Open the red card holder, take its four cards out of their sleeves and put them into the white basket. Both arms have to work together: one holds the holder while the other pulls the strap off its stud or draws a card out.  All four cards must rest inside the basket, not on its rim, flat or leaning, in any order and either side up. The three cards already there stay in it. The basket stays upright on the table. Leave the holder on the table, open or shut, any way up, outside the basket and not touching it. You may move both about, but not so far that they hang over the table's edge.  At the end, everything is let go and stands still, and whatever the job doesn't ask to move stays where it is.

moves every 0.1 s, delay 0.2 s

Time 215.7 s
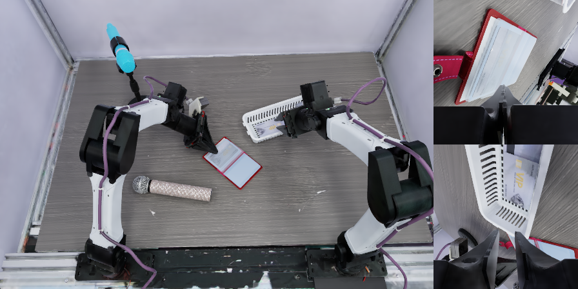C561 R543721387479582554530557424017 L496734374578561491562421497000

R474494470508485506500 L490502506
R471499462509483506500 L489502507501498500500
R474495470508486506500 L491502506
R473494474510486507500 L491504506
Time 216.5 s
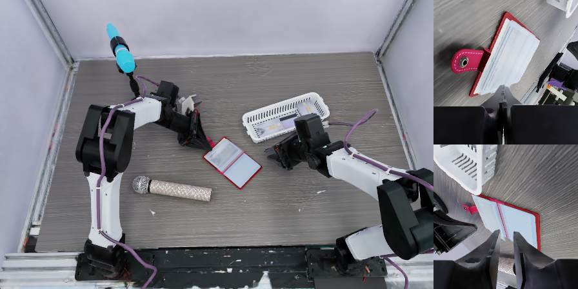C561 R534728366464578551543562435014 L491734377578562494562421500000

R480498489509489507500 L498505504
R482500490509489507500 L499503503
R483501491508490506500 L499503503
R484500492506490505500 L499503502
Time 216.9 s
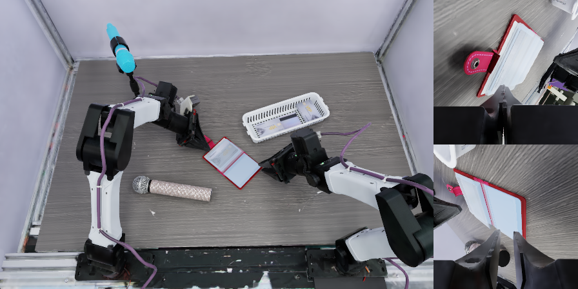C561 R530732359457575551547567442014 L490735377578562494562422501000

R485499494505491505500 L499503503
R486499494505492504500 L499503502
R488500492504492504500 L499502502
R488501491504493504500
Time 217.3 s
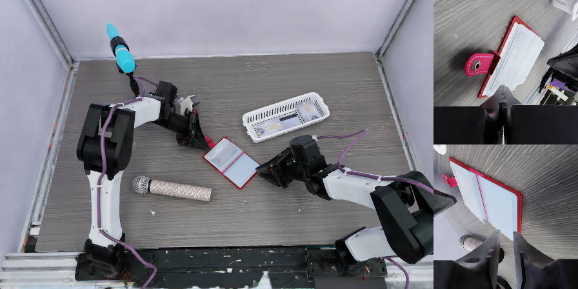C561 R528734357452571551548570447014 L490736378578562494562422500000

R488501492503493504500
R489499494503494503500
R490496496503494503500
R491494497503495503500
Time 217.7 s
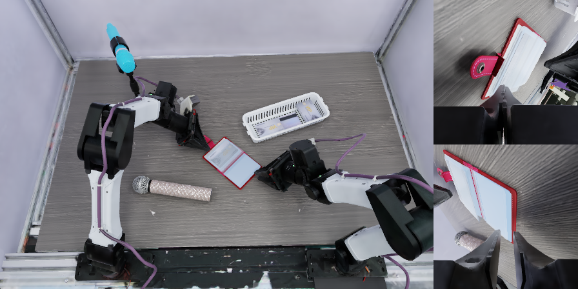C561 R527736355450570551549571450014 L490736378578562494562422499000

R492494497502495503500
R492495497501495502500
R492495496501495502500
R493496497501496502500
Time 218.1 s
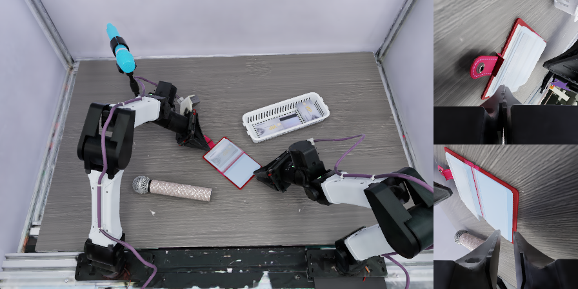C561 R526736355449569551549573452014 L490736378578562494562422499000

R495496499501497501500
R497497500
R499498501
R499498502
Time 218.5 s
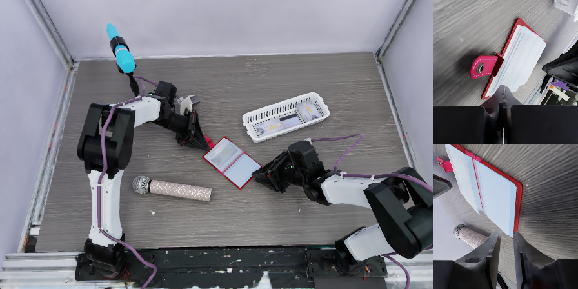C561 R525736354446568550550573454014 L490736378578562494562422499000

R499498502
R499498502
R499498502
R500498502
R500498503
R500498502
R500498502
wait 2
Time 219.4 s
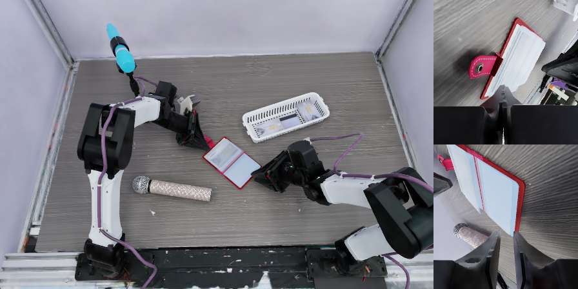C561 R524735354445568550550574455014 L490736378578562494562421499000

hold
R500505501 L500501500
R500509501 L500502500
R499512501 L500502500
R499512501 L500503500
R498510502 L500504500
R498509502 L500506500
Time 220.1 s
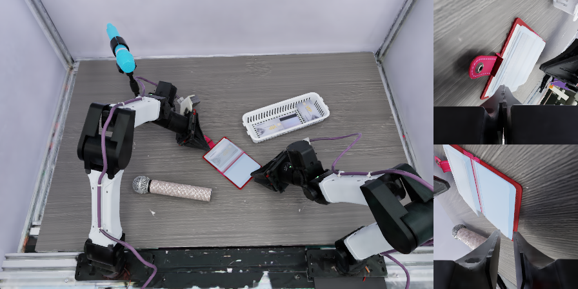C561 R524737354446568549550573454014 L490736378578562494562421499000

R497509502 L500507500
R496508503 L500508500
R497505502 L500506500
R498502502 L500505500
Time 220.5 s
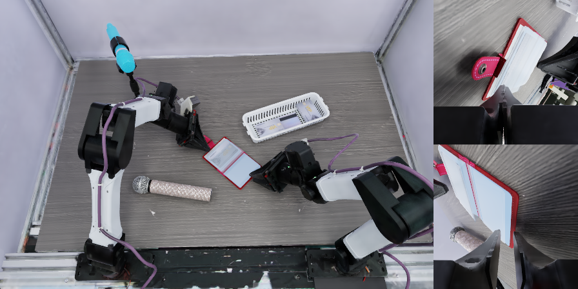C561 R523739355446568549550573454014 L490737378578562494562421500000

R498500503 L500504500
R499500503 L500504500
R499500503 L500504499
R499500503 L500504499
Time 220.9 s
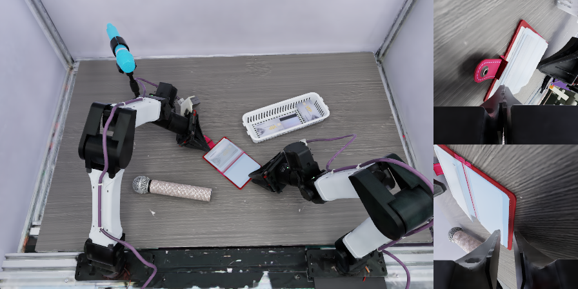C561 R523740355445568548551573454014 L490738378578562494562421499000

R500501502 L500503499
L499503498
L499503497
L499503497
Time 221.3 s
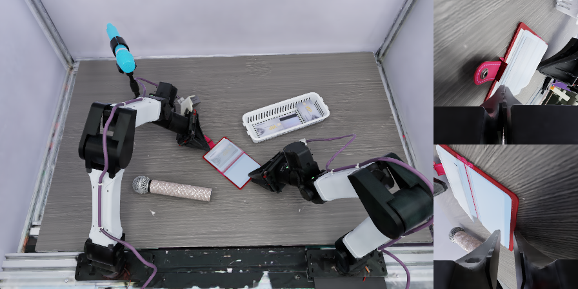C561 R523740355445568549550574455014 L490738379579562495562421498000

L499502497
hold
R500501498
R500501498
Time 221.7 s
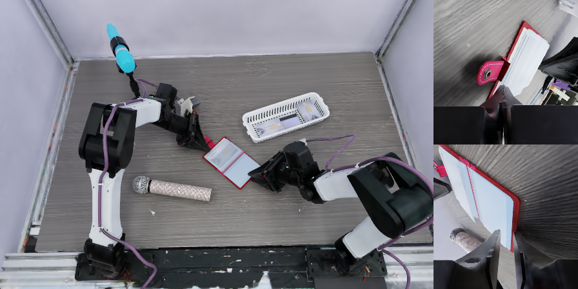C561 R523740356445567550550574455014 L490738378578562494562421499000

hold
hold
R501501499
L500500500
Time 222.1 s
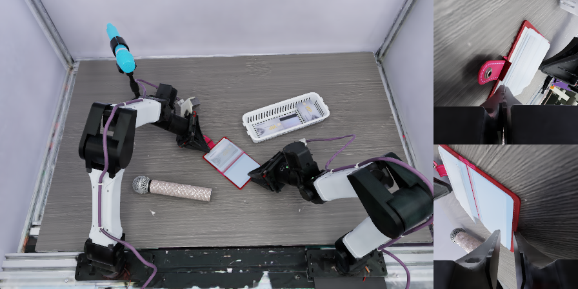C561 R522740356445567550550574455014 L490739378578562494562421499000

L501501500
L502501499
L503501497
L505501496
L506500496
L507498497
L507496497
L507496498
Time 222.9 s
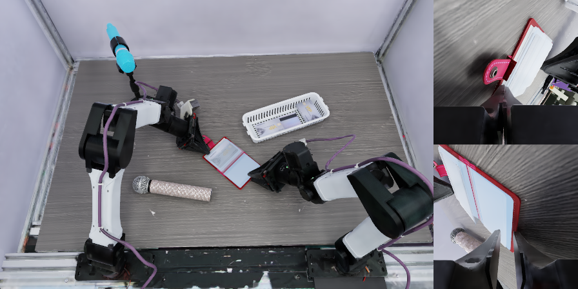C561 R522740356445567550550574455014 L490740377578562494562421501000

L507495498
L506495498
L506495498
L506495498503502500500
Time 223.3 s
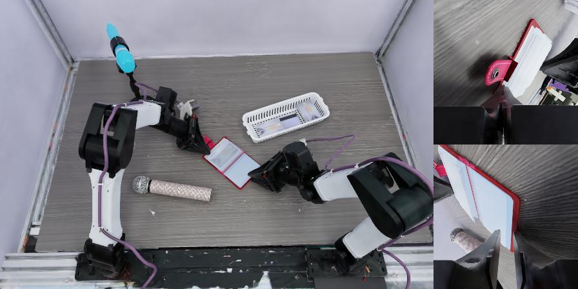C561 R522740355445567550550574455014 L490740377579561494561421502000

L506495498503502500500
L506495498502502500500
L505496498
L504496498
L503496498
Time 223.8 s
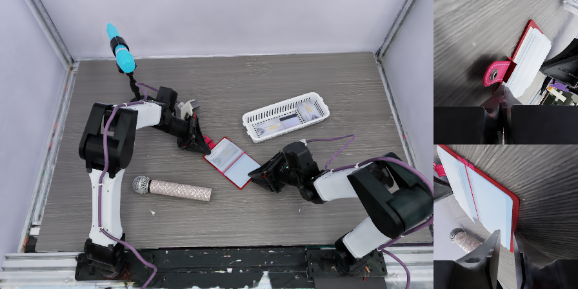C561 R523740355445568549550574454014 L490740377579561495561421501000

L502497498
L502497498
L502497498
L502497498
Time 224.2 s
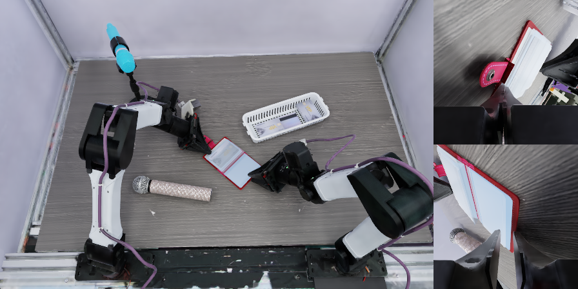C561 R523740355445568549550574454014 L491740377578562495562421500000

L502497499
L502497499
L502497499
L501498499
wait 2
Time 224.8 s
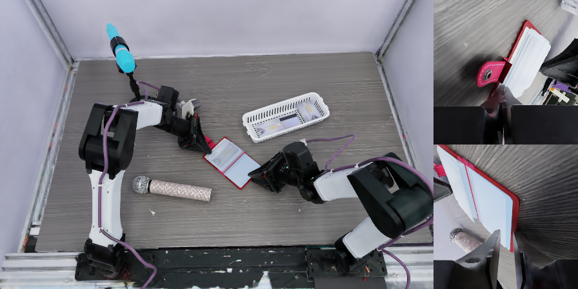C561 R523740355445568549550574454014 L491739377578562495562421499000

L502499498
L504498497
L505499495
L506499494
L506499494
L500501498500497501500
L494503502500495502500
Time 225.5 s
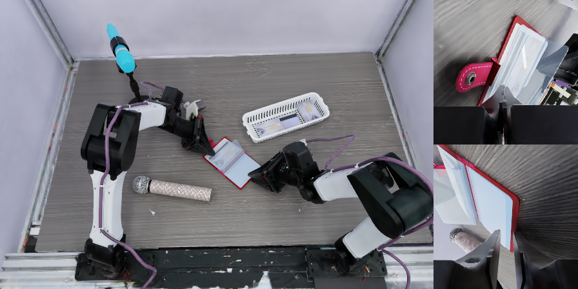C561 R523740355445568549550574454014 L494738374579561492561420497000

L492503506501495502500
L491503511502494502500
L490503512502494502500
L490503512502494502500
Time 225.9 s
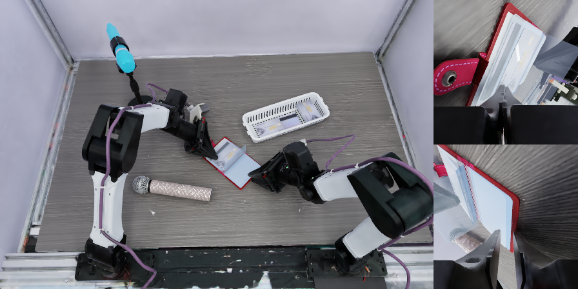C561 R523740355445568549550574454014 L496738371579560489560420498000

L490503512503495502500
L492503510503496502500
L493503509502496502500
L495503506501497502500
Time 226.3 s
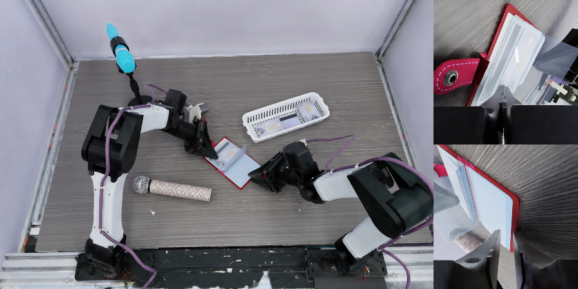C561 R523740355445568549550574454014 L496738372580560491560420499000

L497503502
hold
hold
hold
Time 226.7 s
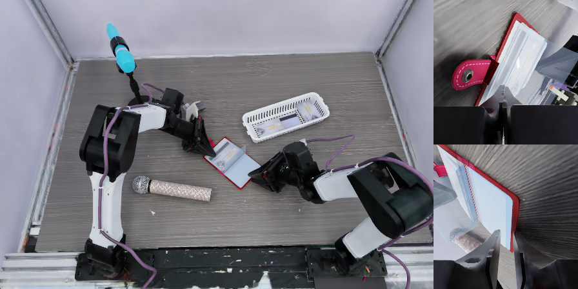C561 R523740355445568549550574454014 L494739374579561494561421499000

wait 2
L500497500
L499494502
L499488502
L499482501
L510478499500501495500
L520476496501501491500
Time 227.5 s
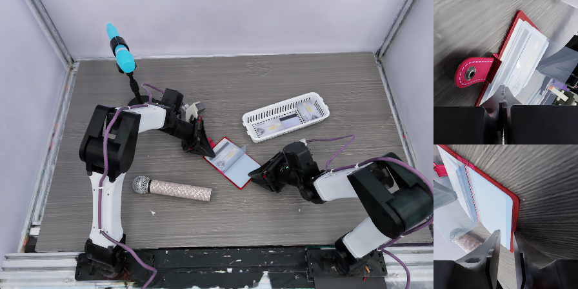C561 R523740355445568549550574454014 L494739373578562494562422501000

L530479492501501487500
L536483486500501485500
L540487478499502486500
L540489478499502488500
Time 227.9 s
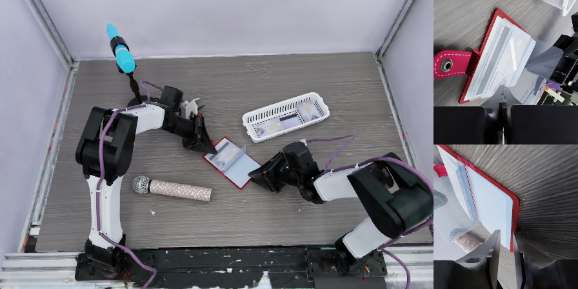C561 R523740355445568549550574454014 L496734373581558496559419501000

L535490484501501491500
L531491489501501492500
L527496491502501494500
L523502491501501496500
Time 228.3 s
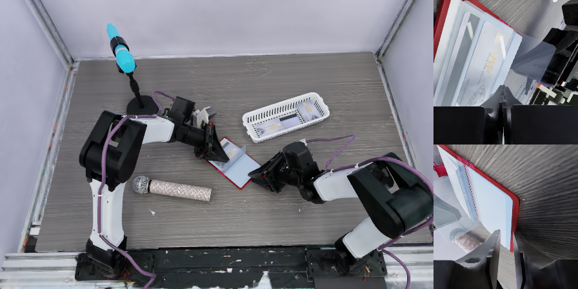C561 R523740355445568549550574454014 L506734366585553495553415502000

L520508490501501497500
L518513490
L509500498
L502486504
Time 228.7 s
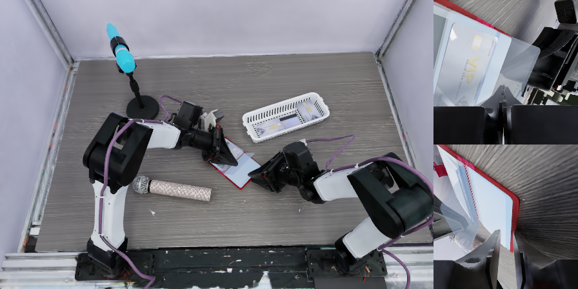C561 R523740355445568549550574454014 L512733363587549494550413501000

R502498499 L486483513501500503500
R503496498 L474481520501500505500
R504495497 L470482525503501506500
R503490497500500501500 L465494525503502508500
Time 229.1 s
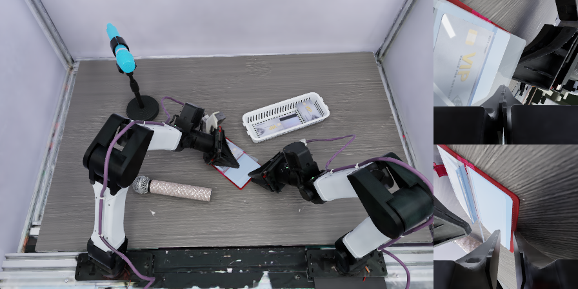C561 R523740355445568550550574454014 L511732362586550494551414503000

R503490496 L467505517501503509500
R503490496 L471512512500504509500
R503493496498500500500 L476516509499504508500
R500492498498500501500 L484521505499504507500
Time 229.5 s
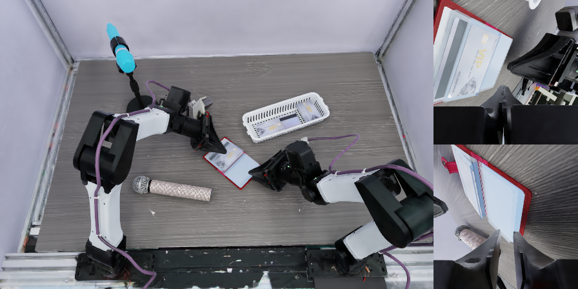C561 R523736355444565552549576457014 L502727371583555497555417501000

R498491501499500502500 L490524502498504506500
R496489502500500502500 L494524499498503505500
R494490504500500503500 L497521501499503504500
R492490506500500503500 L498518503500502502500
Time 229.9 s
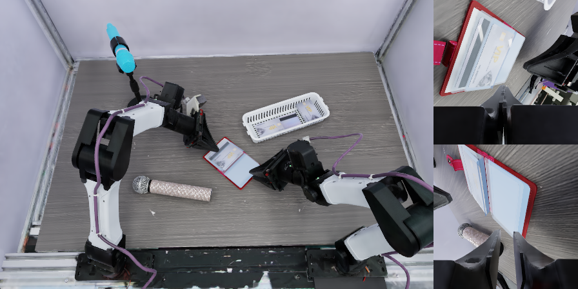C561 R523734355444565552548576457014 L497729373580559496559420500000

R490491509501500503500 L499518503
R489491511501500504500 L499518503
R488491513501500504500 L499519503
R488492512501500504500 L499518503
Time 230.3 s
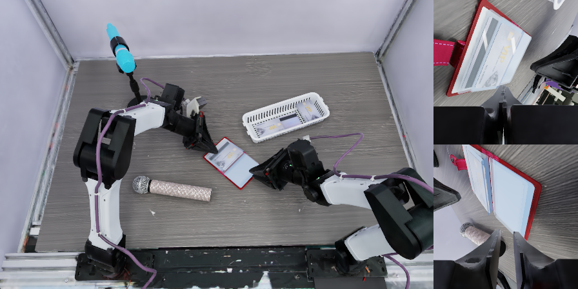C561 R523733355444564553548577458014 L496731373579561496561420500000

R489492510501500504500 L499517503
R490491508501500504500 L499516503
R491492507501500503500 L499516503
R491493506 L499514502
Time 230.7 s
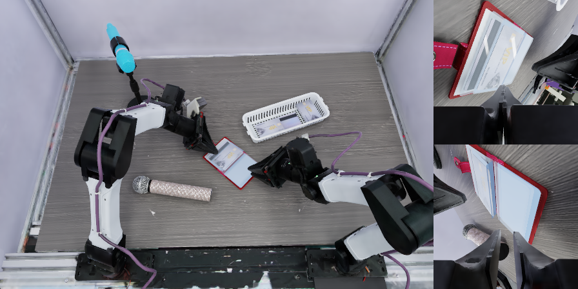C561 R522733357443563553547578458014 L496732373579561495561420500000

R491493506 L500506503
R492494505 L501498504
R495496503 L501495504
R498499501 L501496503
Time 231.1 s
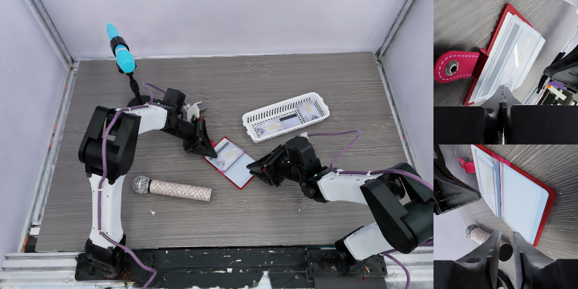C561 R521731358443562554545579458014 L496737372579562493562421501000

L501497501
L500497500
L500497500
L500498500
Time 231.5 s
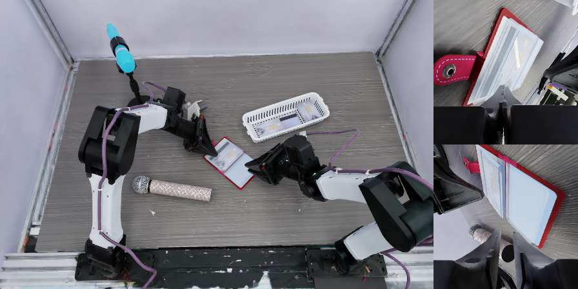C561 R520731359442561554544579458014 L496736373579561494561421499000

L500498500
L500498500
L500498500
L500498500
L500498500
L500498500
L500498500
R495503505502500501500 L500501501
R489507510503500503500 L499504501
R486509514504500504500 L499506502
R486507515505500505500 L499507502
R487500516506501506500 L499508501
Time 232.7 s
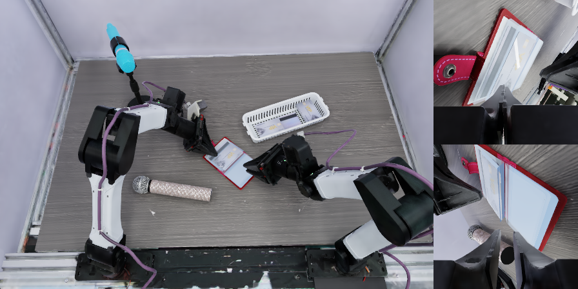C561 R518733359441561553545579459014 L496736373579561494561421499000

R489496515506501506500 L500509501
R490496512506501505500 L500510500
R493498510504501504500 L500511500
R494500507503501503500 L499511499
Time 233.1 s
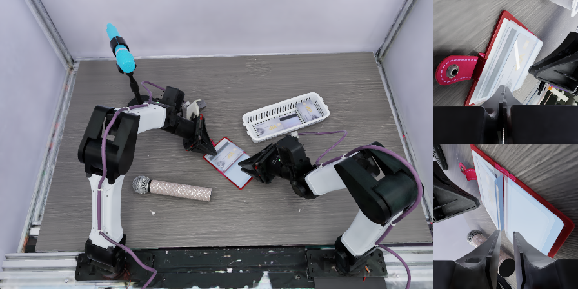C561 R515736363439558555542582461014 L495736374579561495561421499000

R496500507503501502500 L499513499
R496500506 L499514499
R497500506 L499514498
R497500505 L499514498
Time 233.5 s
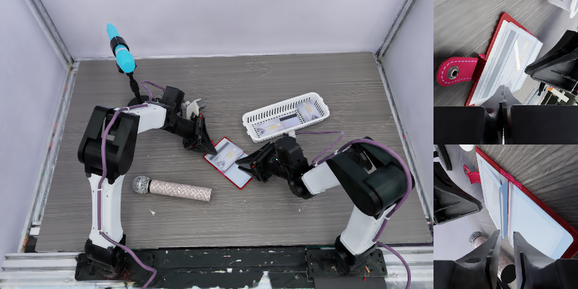C561 R513737364438555556541583463014 L495736374579561496561421498000

R499500504 L499513497
R500500503 L499513497
R501500503 L500513497
R501500502 L500512497
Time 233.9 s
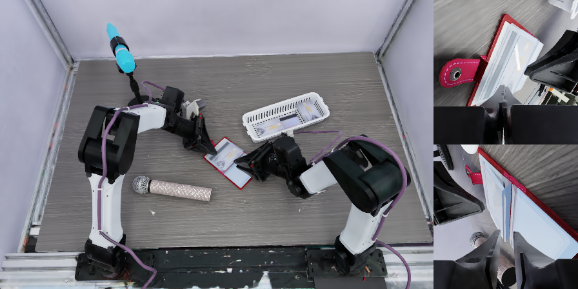C561 R512737365437554556540584464014 L495737375579561496561421498000

R501500502 L500508497
R502500502 L500503497
L500502497
L500503497
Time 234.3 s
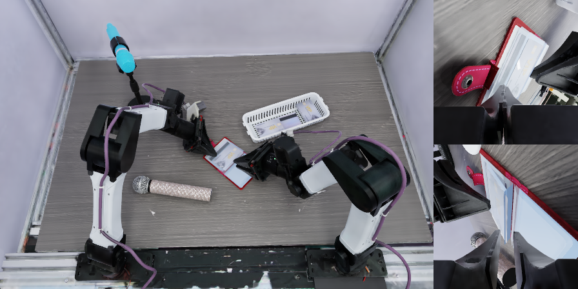C561 R511737365437553556540585464014 L495739374579561495561421499000

R502501501 L500502497
R501501500 L500502498
R502501500 L500502498
R501501500 L500502498
R501501500 L500502498
L499502498
L499502498
R500503500 L499502498
